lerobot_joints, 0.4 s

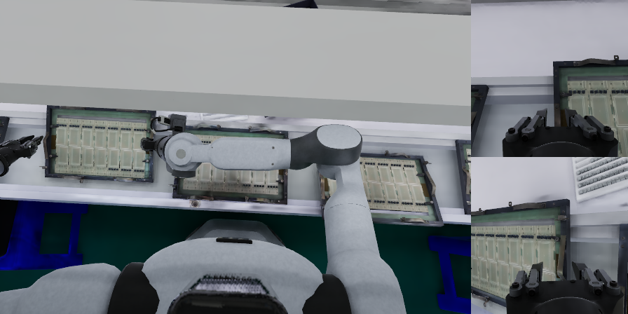R joints 3 87 -63 93 134 4 53, 393 284 93, 31 52 -80, 15 -85 -50, 47. L joints 7 14 65 -88 -87 9 14, 387 650 101, 65 0 -76, 0 -100 0, 29. Camera 123 -2 1022, 25 1 -97, 5 -100 0
{"right_j1.pos": 2.9, "right_j2.pos": 87.3, "right_j3.pos": -63.1, "right_j4.pos": 93.1, "right_j5.pos": 134.3, "right_j6.pos": 4.0, "right_j7.pos": 52.7, "right_grip.pos": 52, "left_j1.pos": 6.6, "left_j2.pos": 14.1, "left_j3.pos": 64.8, "left_j4.pos": -87.6, "left_j5.pos": -86.5, "left_j6.pos": 8.7, "left_j7.pos": 14.4, "left_grip.pos": 32}

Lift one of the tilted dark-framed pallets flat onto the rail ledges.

{"right_j1.pos": 4.6, "right_j2.pos": 87.3, "right_j3.pos": -61.2, "right_j4.pos": 95.0, "right_j5.pos": 135.9, "right_j6.pos": 4.0, "right_j7.pos": 55.4, "right_grip.pos": 52, "left_j1.pos": 7.2, "left_j2.pos": 12.8, "left_j3.pos": 66.4, "left_j4.pos": -87.0, "left_j5.pos": -87.0, "left_j6.pos": 6.6, "left_j7.pos": 13.7, "left_grip.pos": 33}
